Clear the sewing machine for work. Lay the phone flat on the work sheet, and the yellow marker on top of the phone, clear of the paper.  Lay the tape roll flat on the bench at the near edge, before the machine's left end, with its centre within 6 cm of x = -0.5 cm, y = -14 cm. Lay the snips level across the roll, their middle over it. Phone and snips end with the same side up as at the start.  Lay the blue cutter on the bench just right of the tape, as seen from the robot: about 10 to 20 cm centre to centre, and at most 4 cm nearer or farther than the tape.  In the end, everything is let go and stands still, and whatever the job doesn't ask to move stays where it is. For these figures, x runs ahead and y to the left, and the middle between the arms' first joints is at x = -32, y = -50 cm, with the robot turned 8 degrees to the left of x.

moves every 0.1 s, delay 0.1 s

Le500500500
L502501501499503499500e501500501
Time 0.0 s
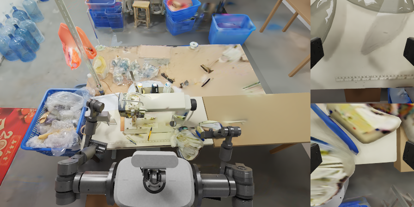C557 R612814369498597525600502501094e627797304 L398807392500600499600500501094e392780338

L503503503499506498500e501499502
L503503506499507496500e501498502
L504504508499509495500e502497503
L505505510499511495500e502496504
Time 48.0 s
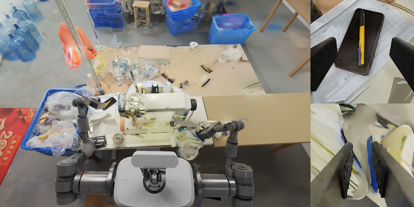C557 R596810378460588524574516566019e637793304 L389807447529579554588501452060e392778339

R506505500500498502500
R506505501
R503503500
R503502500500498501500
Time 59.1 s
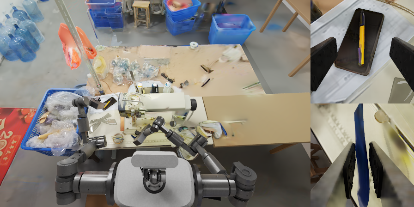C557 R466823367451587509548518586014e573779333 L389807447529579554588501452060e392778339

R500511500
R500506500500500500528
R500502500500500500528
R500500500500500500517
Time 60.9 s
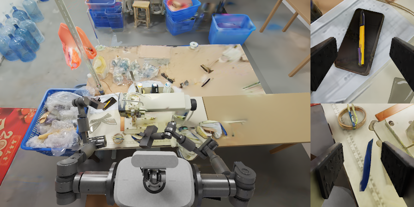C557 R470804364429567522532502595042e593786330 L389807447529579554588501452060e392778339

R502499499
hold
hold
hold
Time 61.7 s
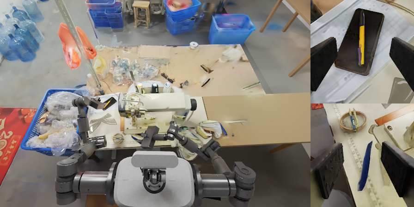C557 R471803363427564523530500595042e597788329 L389807447529579554588501452060e392778339

hold
hold
hold
hold
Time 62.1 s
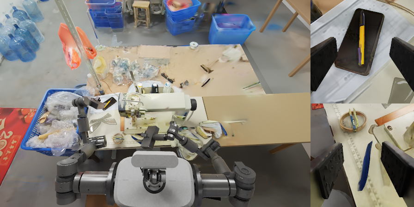C557 R471803363427564523530500595042e597788329 L389807447529579554588501452060e392778339

hold
hold
hold
hold
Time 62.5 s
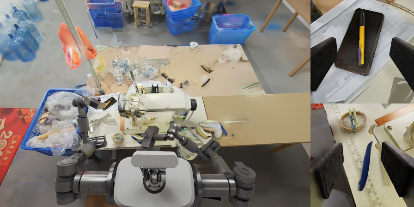C557 R471803363427564523530500595042e597788329 L389807447529579554588501452060e392778339

done
